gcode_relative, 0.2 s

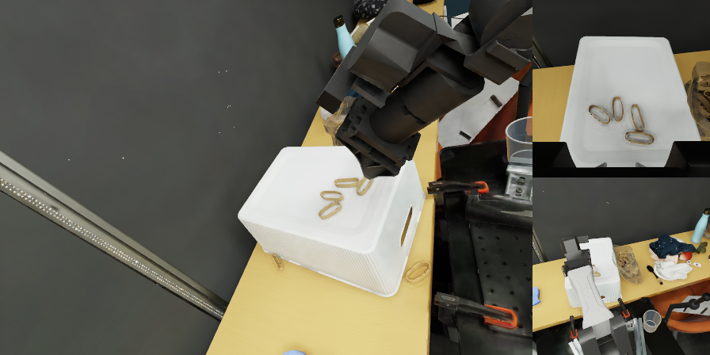R 387 66 261, 77 -3 -63, -1 -100 4, 31. Camera 218 352 582, 69 -43 -58, -72 -51 -48

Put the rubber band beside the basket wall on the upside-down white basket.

G91 G1 X16.0 Y24.2 Z-5.8 A-0.5 B-1.2 C-1.5 S30.5
